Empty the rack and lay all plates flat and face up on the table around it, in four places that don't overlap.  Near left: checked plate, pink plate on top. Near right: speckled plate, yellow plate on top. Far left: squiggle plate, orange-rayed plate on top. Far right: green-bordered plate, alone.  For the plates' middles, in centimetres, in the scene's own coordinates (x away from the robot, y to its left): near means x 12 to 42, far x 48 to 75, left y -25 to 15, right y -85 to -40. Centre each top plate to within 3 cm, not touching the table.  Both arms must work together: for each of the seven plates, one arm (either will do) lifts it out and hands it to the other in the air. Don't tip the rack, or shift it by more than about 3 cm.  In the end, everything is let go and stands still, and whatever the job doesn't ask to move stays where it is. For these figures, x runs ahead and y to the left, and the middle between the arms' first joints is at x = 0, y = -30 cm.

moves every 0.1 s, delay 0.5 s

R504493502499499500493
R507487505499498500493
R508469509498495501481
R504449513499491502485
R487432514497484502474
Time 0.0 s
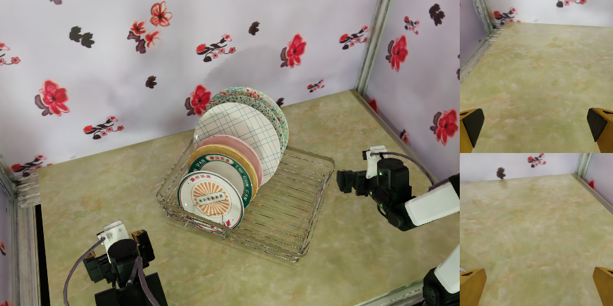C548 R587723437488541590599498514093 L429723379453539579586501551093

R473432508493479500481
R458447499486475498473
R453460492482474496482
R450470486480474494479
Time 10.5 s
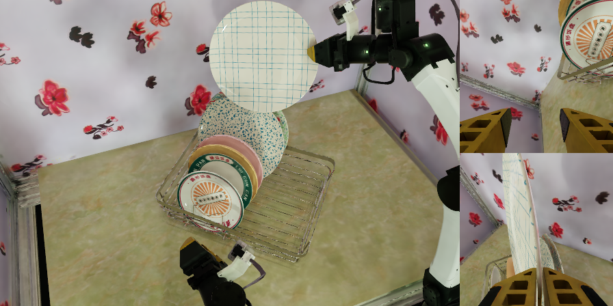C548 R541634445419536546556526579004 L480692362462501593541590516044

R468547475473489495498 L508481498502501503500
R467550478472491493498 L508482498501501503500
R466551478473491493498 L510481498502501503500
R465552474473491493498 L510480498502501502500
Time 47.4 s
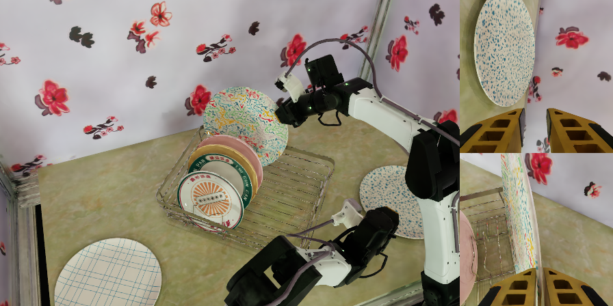C548 R530693461438566543560504580004 L594713392563531571522405522019

R500463492512498502497 L460475502503503500500
R501458492512499503497 L461475501503503499500
R503450494513499505497 L461475502504503498506
R504441495513499506497 L460474502505503497506
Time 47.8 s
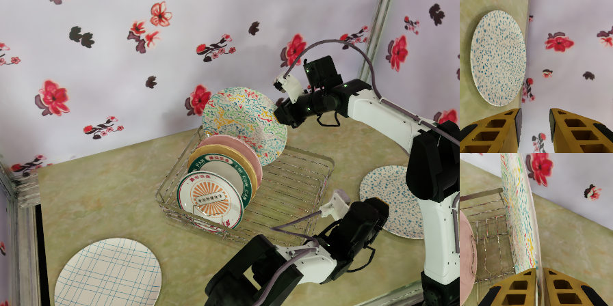C548 R529693460439565545560502580004 L584704393563529572523404518025

R505435496514499508497 L461476502505503497500
R506426497515499510497 L460478501505503497500
R505429497514499509497 L474481498504503498500
R506422498514499511497 L473482497504503498500
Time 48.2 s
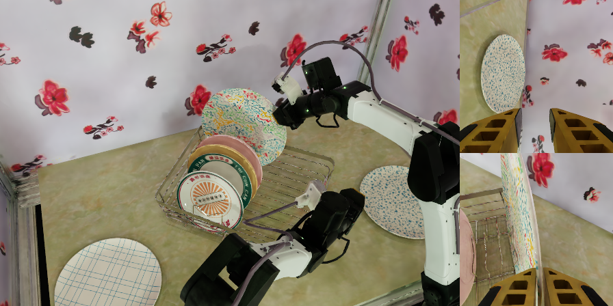C548 R528692459440565547560498580004 L569699396563527573522404516028

R505427498513499510497 L485484495503503499500
R507423497513499511497 L477485496502503498500
R507416495510500514497 L469483498503501498507
R508422494509500513497 L474486496502501498507
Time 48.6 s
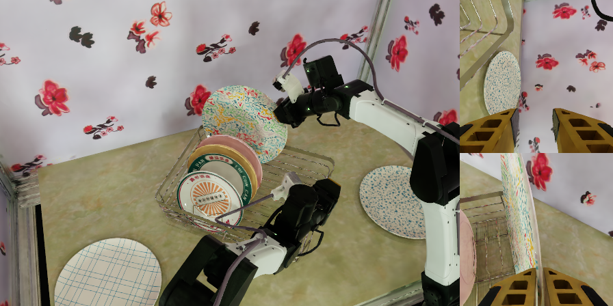C548 R529689459440563548560497580004 L557695399563522574520403512030

R507428493508500513497 L485487495
R505427490506500514497 L483486494503502498500
R504421488504501516497 L472487496503501498500
R504423487505500516497 L475488495
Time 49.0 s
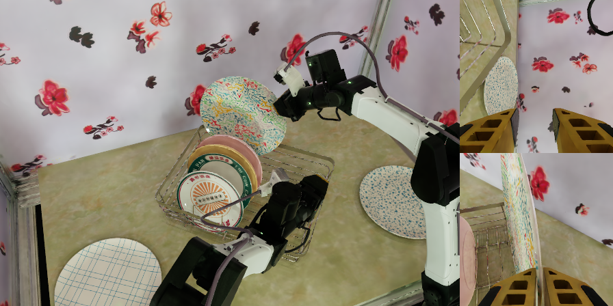C548 R528683460438559551561495579004 L549693400564519574518402509034

R499420484502500519497 L470484497503500498500
R500424483499502518497 L469483494504501498500
R500420483499504519497 L463485493504500498500
R495426480497503519497 L457484493504498497500
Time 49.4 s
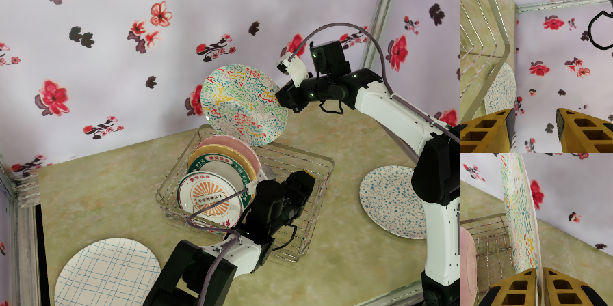C548 R529676462437556554563496578004 L544691401564516575516402508037

R492443477493503518497 L459484490504499497500
R491456476489503515497 L462485489504499497500
R488470477487502513497 L462484488504499496500
R486478478486502512497 L462486486504498496500
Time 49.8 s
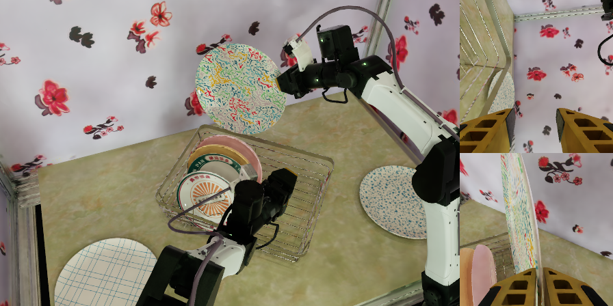C548 R527661459431549553564507576004 L533689402562513577514401505037

R485485479485502511497 L462487485503498495500
R483490479485502510497 L462486484503497494500
R482491479485501509497 L462486484503497494500
R484492480486500509497 L463488483503497494500
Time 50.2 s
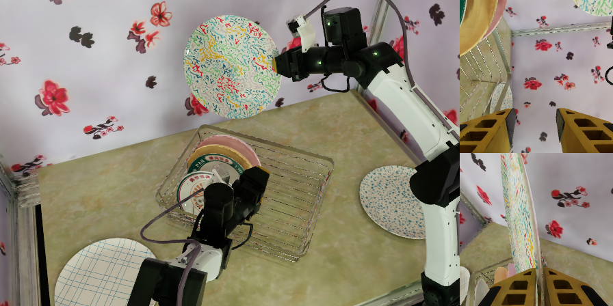C548 R523646453425541552563522574004 L518686402558508581511401501037

R484492480487500509497 L463489483503497494500
R484495480486499508497 L463489482503497494500
R483497481486498508497 L465489481502497494500
R483504482485497507497 L465489480503496493500
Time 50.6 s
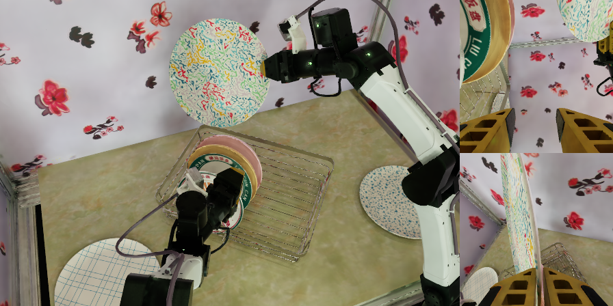C548 R515646446422544545562539568004 L503684399553502584508400497037

R483506482485497506497 L465490480503496493500
R485506482486496506497 L465492480502496493500
R485509483487495506497 L465491481502496493500
R486510485488495506497 L469490481502496494500
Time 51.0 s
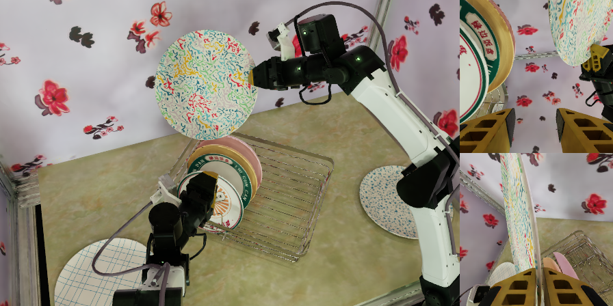C548 R508649439419547536558553561004 L489682396547496588505400493037

R488504488491496507497 L474491483502497494500
R491491492496497508497 L484494487501499495500
R492484494499497509497 L487495491500499495500
R493482495500497509497 L489496494500499495500
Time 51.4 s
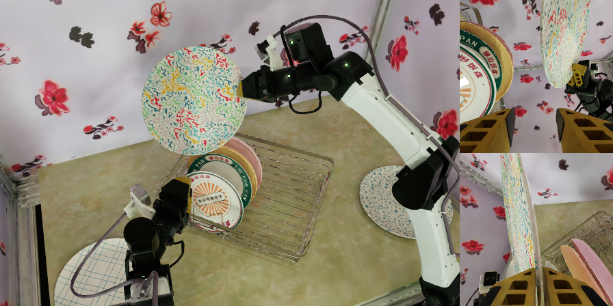C548 R502655432417550525555565553004 L475680391539490592501401489037

R494485496500497509497 L488497496499498495500
R496487496500497508497 L489499498498498495500
R497485496501497507497 L490502499497499494500
R498480497503498508497 L493503500497500495500
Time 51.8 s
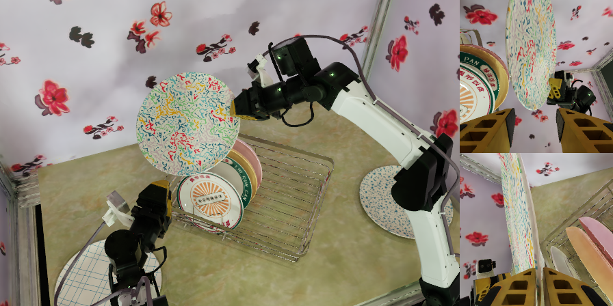C548 R499664428417554515554572544004 L465677388533485593499401484037

R498478497503498508497 L497503504496500495500
R498480497503498508497 L500504507496501495500
R499479496503498508497 L501503510496501496500
R499478497503498508497 L500502510496500496500
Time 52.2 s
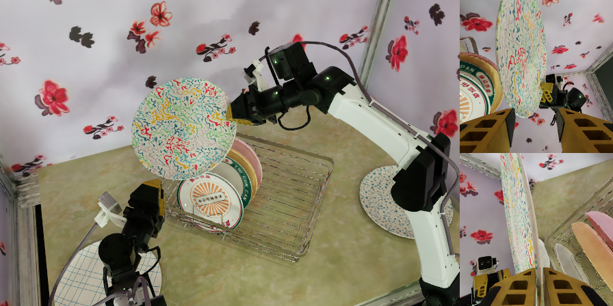C548 R497666426416553511552575541004 L461675386530482594499402481037

R501476497504498507497 L500499508497500496500
R502472498506498508497 L501498507497500497500
R502472499506498507497 L501499506497500496500
R502472499506498507497 L501499506497500496500
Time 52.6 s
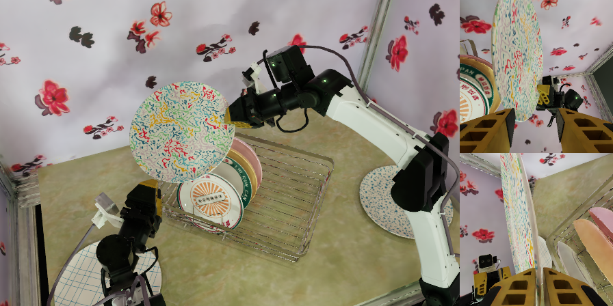C548 R496668425415552508551577539004 L460675386529481594498402481037

R502472499506498507497 L500500506497500496500
R502472499506499507497 L499501505497500497500
R503474500506499506497 L498504504496499497500
R504477500505500505497 L498506503496499497500
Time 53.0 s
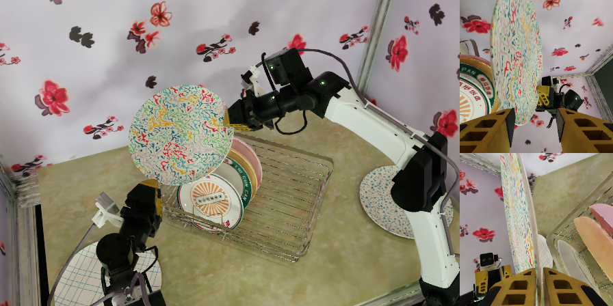C548 R495669425415552507551577538004 L460675387529482594498402482037

R505480499504500504497 L498505502497499498500
R504484499503500503497 L498502501
R503491500
hold
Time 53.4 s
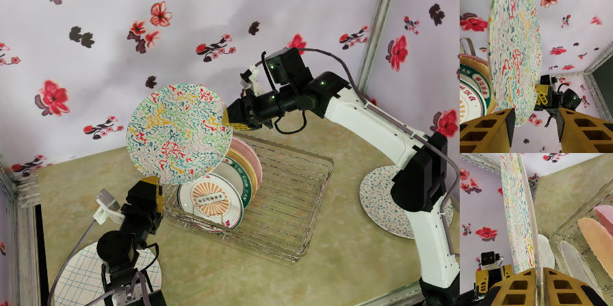C548 R494668425414550506548578539004 L461674388530481593497402481037

R500504502
R500505502
R500505502
R500505502
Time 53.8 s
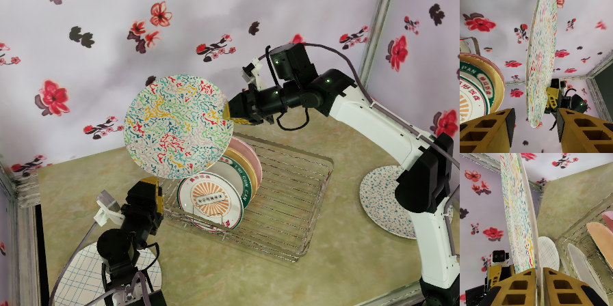C548 R495662424412546507545579542004 L460676389529484594495401484037

R500505502
R500505502
R500504502
R500504502
R500504502
R500504502
R500504502
R500504502
R500504502
R500504502 L502498505
R500504502 L504498510499499501500
R500505501 L505498516499498501500
R500505501 L507503520497497501500
R499505501 L505508523495496501500
R500505501 L504511523494495501500
R500505501 L503511521494495501500
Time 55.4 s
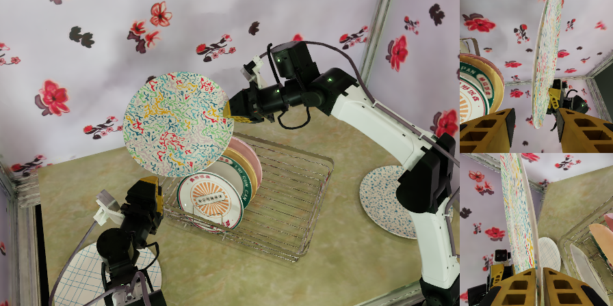C548 R495661424411545507544579543004 L460675389529483594495401484037

R500505501 L502511518494496501500
R499504501 L500512512495497501500
R499504501 L499512508495498501500
R499504501 L500512505496498501492
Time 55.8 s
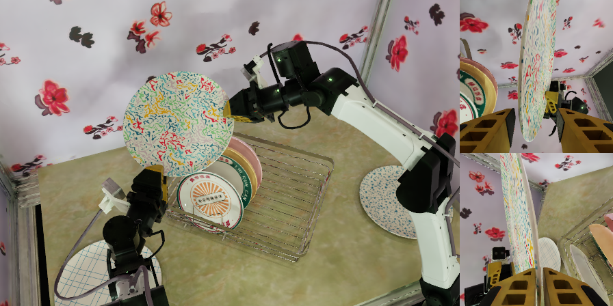C548 R495661424411545508544579543004 L463671394529482594496402482037

R500502500 L501511505496499500492
L502509504497499500477
L502507504498500501482
L502503503499500501486
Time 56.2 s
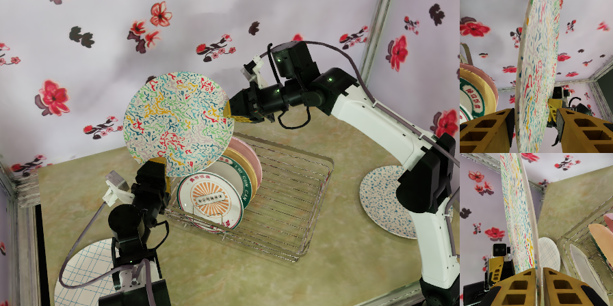C548 R495661424411546508544579543004 L464671399526484595497401484037

L502499502501500501495
L501498501501500501491
L501495501502500501494
L501495500
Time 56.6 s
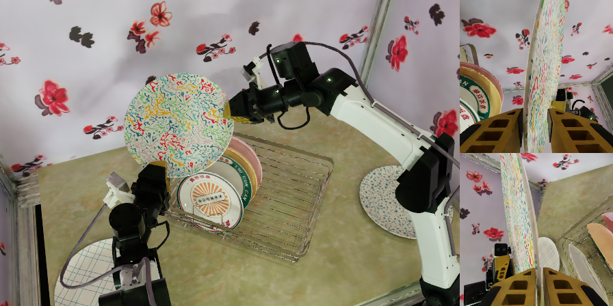C548 R495662424412546508545579543004 L463674400525487596497401487017

L501495500
L501495500
L501495500
R499502499500500500540 L501494500
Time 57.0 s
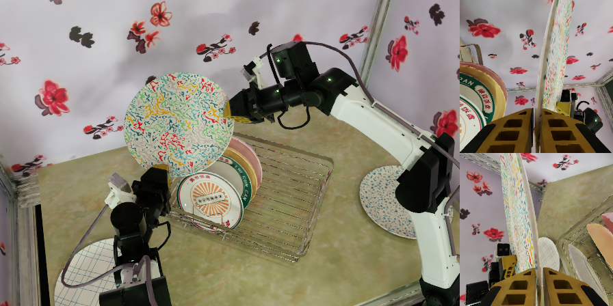C548 R495662424412546508545579542004 L464676400525489596497401489004

R500503499500500500540 L501494500
R500505499500500499535 L501491500
R501509499499500498510 L499488500
R509506498498500498505 L499486499
R517503497 L499486498
R528495494 L499487497
R539482493 L499486497
